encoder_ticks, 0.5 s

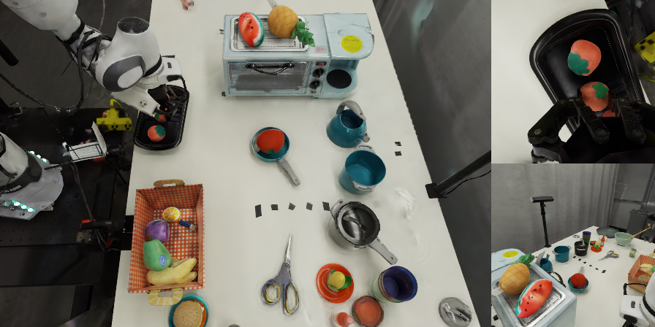R joints 23 15 11 -151 -12 165 -13, 331 245 42, -3 -2 -100, -85 52 2, 44. Camera 567 -390 919, 2 45 -89, 100 -5 0
2312,2223,2169,331,1913,3922,1901,44

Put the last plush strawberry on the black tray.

2317,2230,2165,340,1904,3918,1906,4
